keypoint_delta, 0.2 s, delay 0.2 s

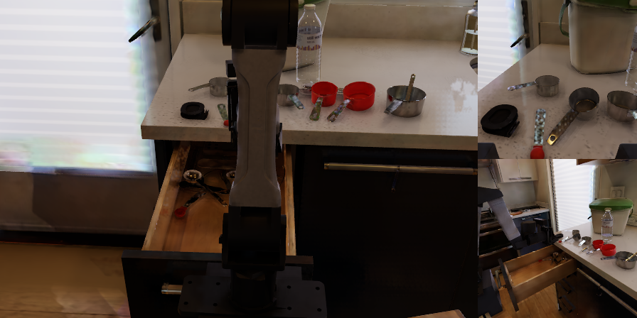R 13 498 999, -14 11 98, 99 -2 14, 31. Camera 553, 0 52 86, 100 0 0

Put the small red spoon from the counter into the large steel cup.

R487515493498501499489503500
